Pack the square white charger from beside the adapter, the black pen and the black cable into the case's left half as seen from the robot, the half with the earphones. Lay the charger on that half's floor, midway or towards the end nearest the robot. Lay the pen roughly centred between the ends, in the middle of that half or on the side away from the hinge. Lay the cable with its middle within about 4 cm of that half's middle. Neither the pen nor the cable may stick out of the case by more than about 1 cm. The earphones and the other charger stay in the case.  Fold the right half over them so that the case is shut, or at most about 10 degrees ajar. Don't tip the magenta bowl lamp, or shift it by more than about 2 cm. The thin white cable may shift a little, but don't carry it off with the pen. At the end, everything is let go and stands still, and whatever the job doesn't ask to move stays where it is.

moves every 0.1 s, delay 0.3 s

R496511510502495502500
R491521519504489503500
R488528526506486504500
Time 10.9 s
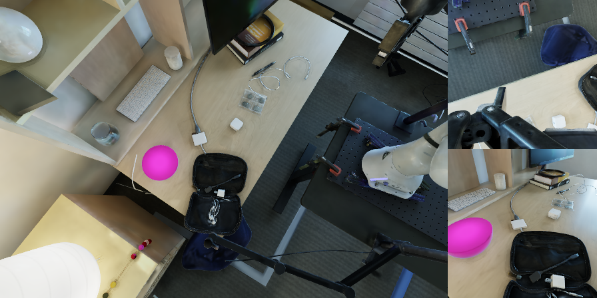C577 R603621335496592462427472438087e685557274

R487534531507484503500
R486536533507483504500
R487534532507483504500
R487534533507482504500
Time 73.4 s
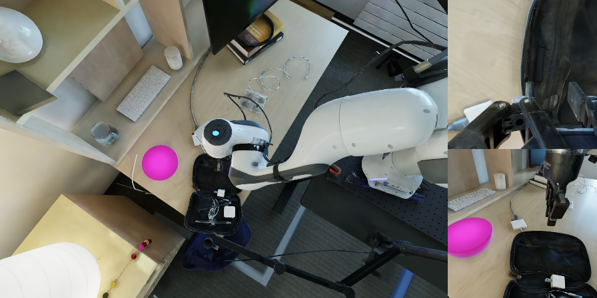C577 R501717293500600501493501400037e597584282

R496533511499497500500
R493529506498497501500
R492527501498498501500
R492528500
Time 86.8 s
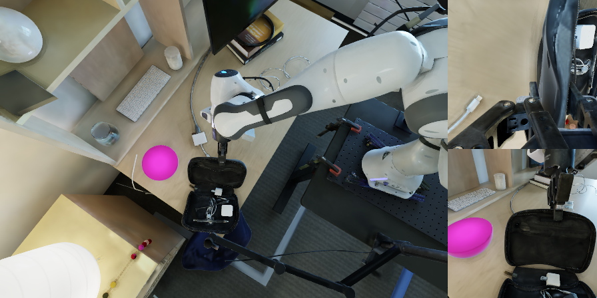C577 R502708285496583445497445417030e599583301

R510491489515500499490
R510491489515500499490
R509492489515500499490
R509492489514500498490
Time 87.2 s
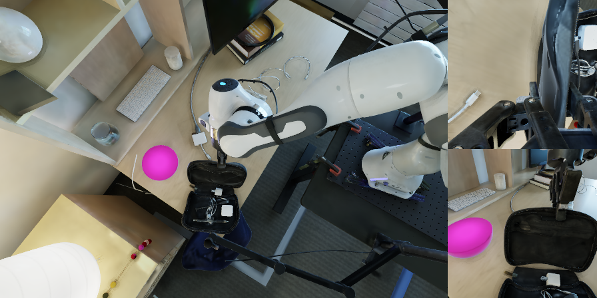C577 R502704282497590457496457410030e602579294

R509493489514500498490
R508494489514500499490
R507494489515500499490
R507494488515500499490
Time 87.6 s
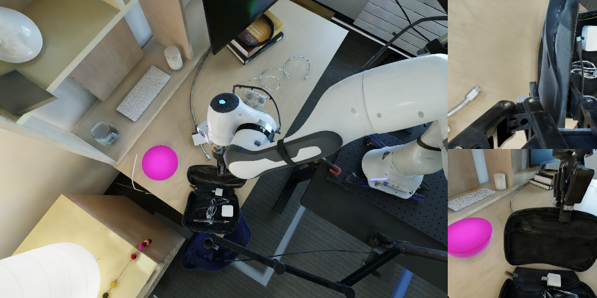C577 R503702277498595470496470405030e604576288

R507495488515500499490
R506496488514499499490
R506496489514499499490
R505497489514499499490
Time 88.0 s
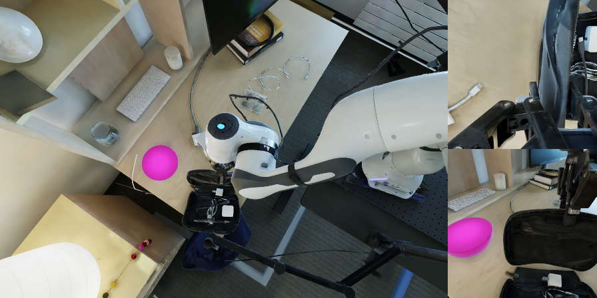C577 R503700273499598483495483402030e605574282

R505498489514500498490
R505498488514500498490
R504499488514500497490
R504500488515500497490
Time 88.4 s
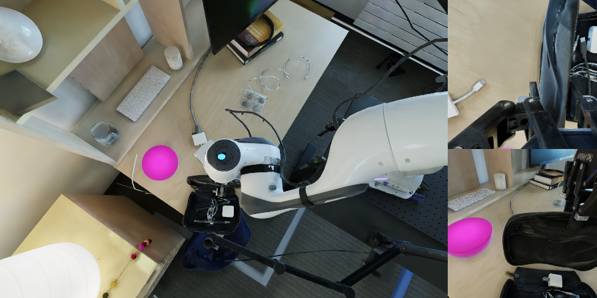C577 R503697268498600498496498400030e607574276

R502501488515500497490
R500502488515499497490
R498503489515499496490
R497504489516500496490
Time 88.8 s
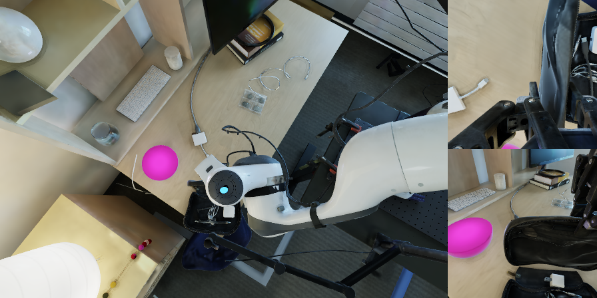C577 R504696263499599511495511401030e608574270

R497505491515500497490
R496506492514500497490
R496506494512500498490
R496506496511500498490
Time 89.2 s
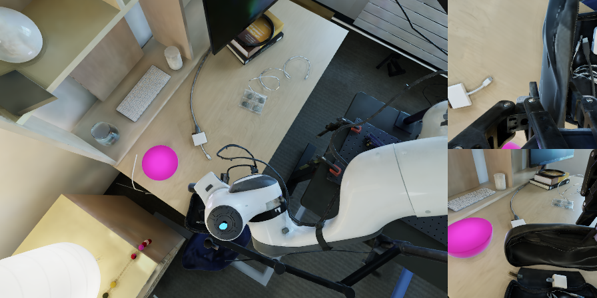C577 R504695258500597524496524403030e607576264

R496505497511500498490
R497505497511500498490
R497504497510500498490
R497504500508500498490
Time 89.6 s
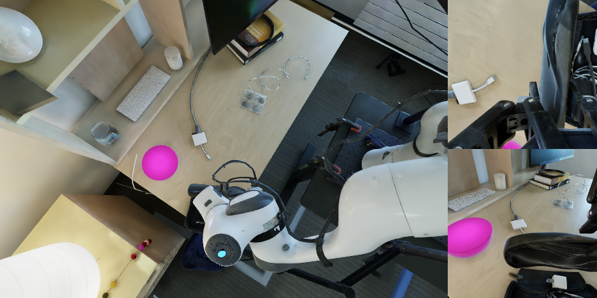C577 R504696254501594533496533406030e606579260

R497504503506500498490
R497503505504500498490
R498503506504500498490
R498502505503500498490
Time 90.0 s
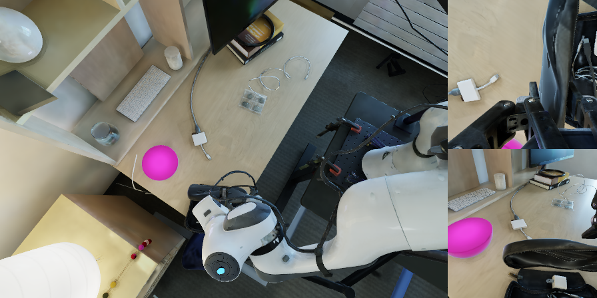C577 R504697252501592538496538408030e605581257

R499502505503499498490
R499503504
R499502503
R500502502
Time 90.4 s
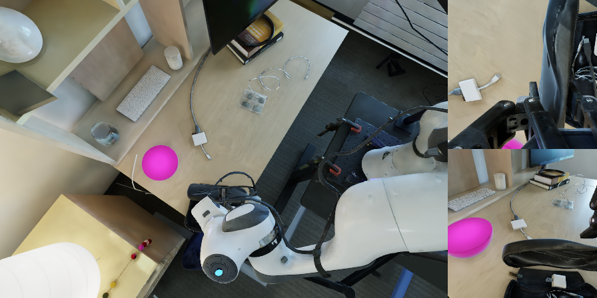C577 R503697253502592540496540408030e605582257

hold
hold
hold
hold
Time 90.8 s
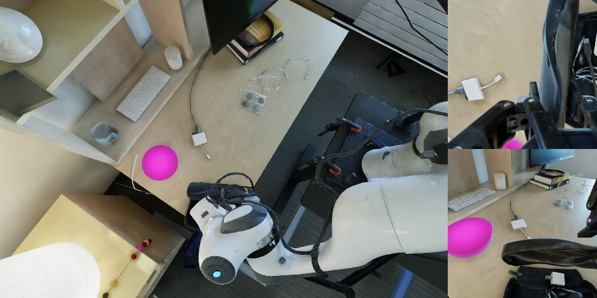C577 R503697254502591541497541409030e604583256

R501501500500500500514
R501501500500500500511
R501501500500500500511
R501501500499500500505
hold
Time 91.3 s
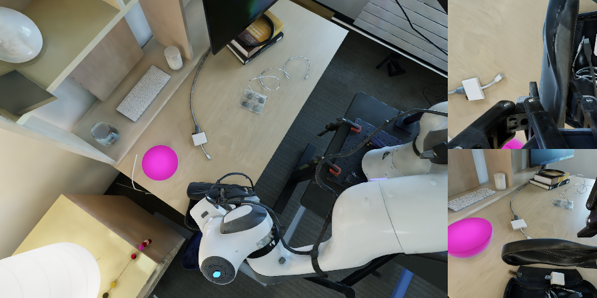C577 R503697254503591542497542409036e604583256

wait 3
R501501498
R501501498
R501500498
R500491497491501501500
R499482496484501502500
R499476498477502502500
R502471501473502502500
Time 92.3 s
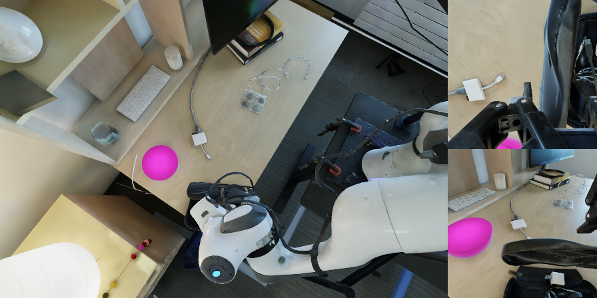C577 R503697254503591541496541409041e604583257

R504476505472501502500
R506483507472500503500
R507490508472500503500
R507494508472500503500
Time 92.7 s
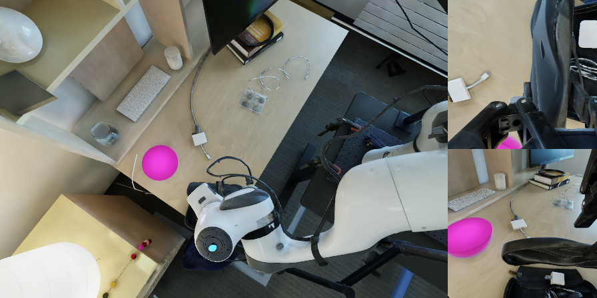C577 R501692254502598519494519402041e606578265

R506496508472500503500
R504497508473500503500
R503501509475500503479
R502505509478500503479
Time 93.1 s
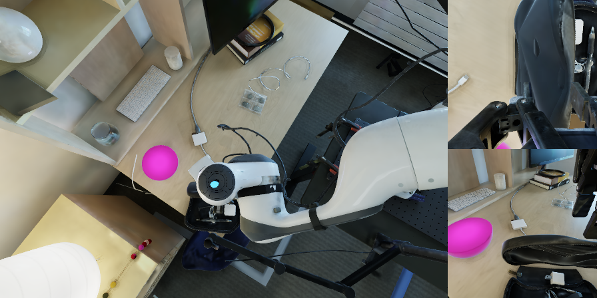C577 R501690258500600490494490401041e608573275

R501507508482500503482
R500508506485500503472
R498509503488500502481
R497509501489501502482
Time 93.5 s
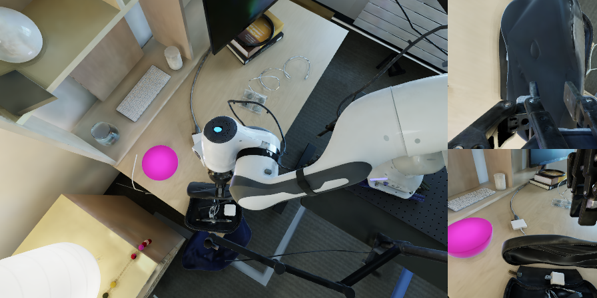C577 R502691263499595467494467406021e608572283

R497509500490501502491
R497508501491500501500
R497508502491500501500
R497506501492500501500
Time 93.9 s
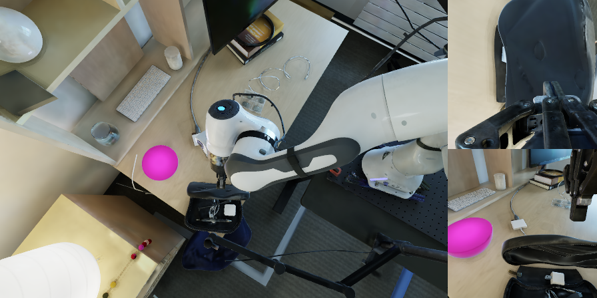C577 R502693264498591458494457410001e606573287

R497503499494500500498
R497501497496500500498
R497499495497500500498
R497498495497500500498
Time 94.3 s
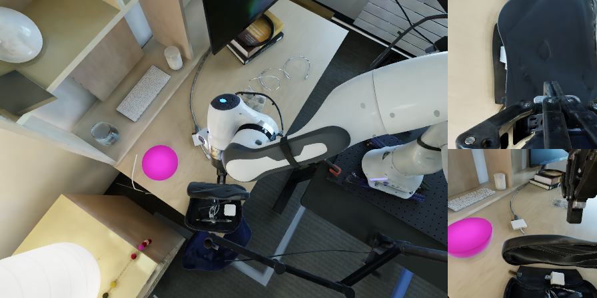C577 R502695266497588453495453412001e605575289

R497498496497500500498
R497499498
R497499499
R498500501
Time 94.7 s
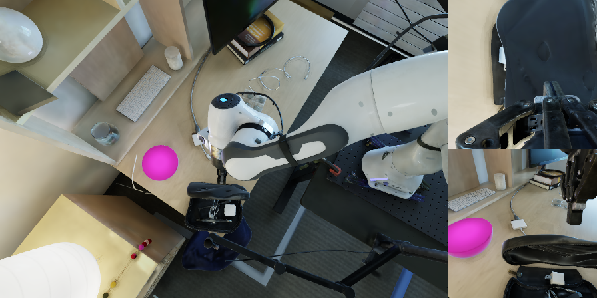C577 R502695265497587452495451413001e605575289

R498501501
hold
hold
hold
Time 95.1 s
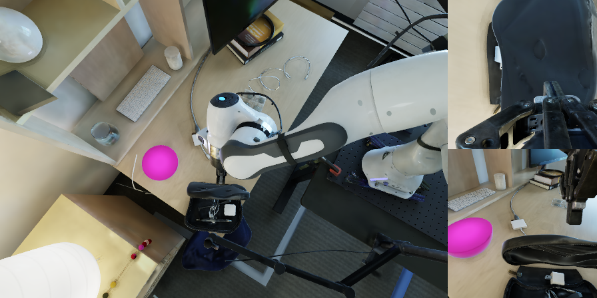C577 R502695265497587450495450413001e605575289

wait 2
R500504489
R499509478
R498515469
R496520464
R494525465
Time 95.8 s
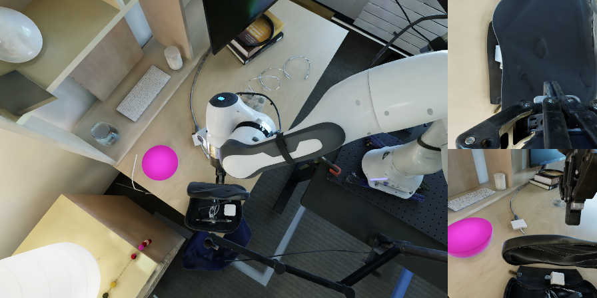C577 R501695264498586450495450414001e604576289

R492529468
R492533472
R491535476502503501498
R491532474501503501498
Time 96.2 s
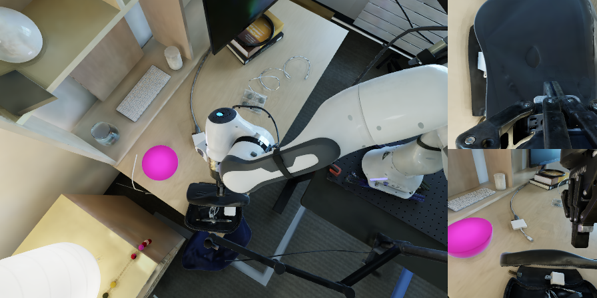C577 R502701254499586449497449414001e601579286

R491529471501503501498
R491519477501503501498
R491519480502503501498
R491519484502503501498
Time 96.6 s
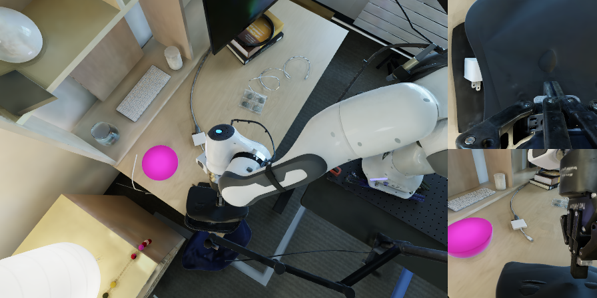C577 R501711246499586449497449414001e597583284

R492519486502503501498
R493515490502503501498
R493514492502503501498
R493513494501503501498
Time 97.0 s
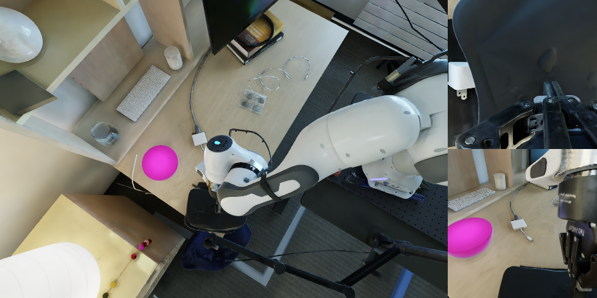C577 R501716241500586449497449414001e594587282

R494512494501503501498
R494512494501503501498
R494512494502503501498
R494512494502503502498
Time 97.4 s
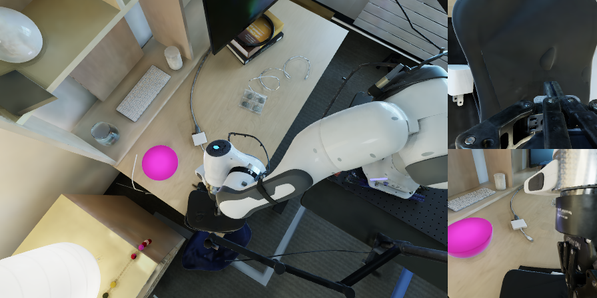C577 R500719240500586449497449414001e593590282

R494512494502503502498
R495509495502503502498
R495506496501503501498
R496506496502502501498
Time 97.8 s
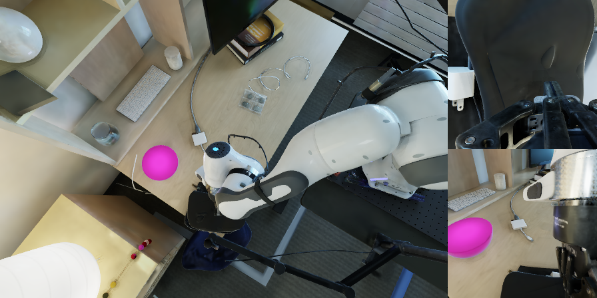C577 R500722240500586449497449414001e591592282

R496506496502502501498
R497506496502502501498
R497506496502502501498
R498506497
R499506498
R500506499
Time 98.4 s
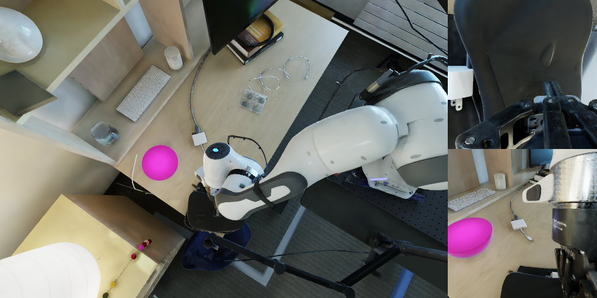C577 R499722239499586449496449414001e591592281

R501506500
R501506500
R501506500
R502487512
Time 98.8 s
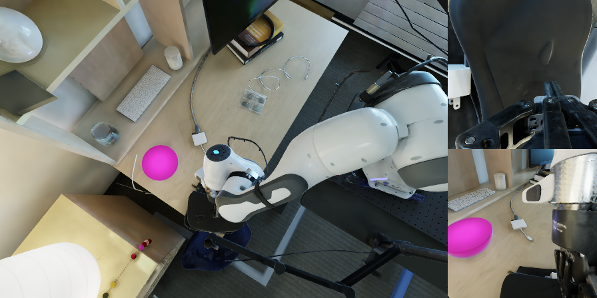C577 R498722238498586450496450414001e592592281

R503469524
R505459537502501500515
R508451547502500499515
R515452551503499498530
R520457552503498497521
R522467541503498497518
R523471539503497497530
